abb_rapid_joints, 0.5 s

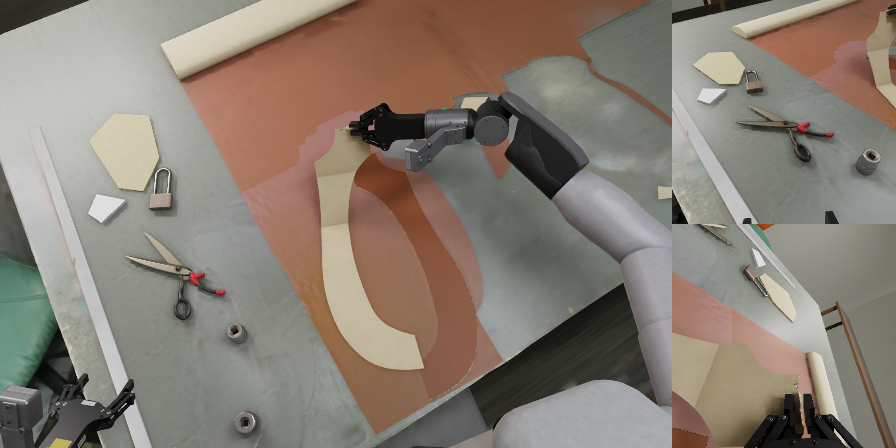R joints 71 28 -69 -50 12 -29 33, 671 -20 171, 47 84 -27, 56 -5 83, 9. L joints 43 59 -63 -91 -32 32 -72, 359 533 146, 70 -38 -60, -48 -88 0, 70. Camera 154 210 959, 39 -14 -91, -34 -94 0
T_ROB_R: MoveAbsJ [71.1,27.7,-68.7,-49.7,12.4,-29.4,33.5], vmax, fine, tool0;
T_ROB_R: g_MoveTo 8.9;
T_ROB_L: MoveAbsJ [43.0,59.3,-63.3,-90.9,-31.8,32.1,-72.1], vmax, fine, tool0;
T_ROB_L: g_MoveTo 70.4;

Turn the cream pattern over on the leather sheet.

T_ROB_R: MoveAbsJ [68.8,22.9,-70.2,-39.5,9.4,-36.4,29.9], vmax, fine, tool0;
T_ROB_R: g_MoveTo 0.0;
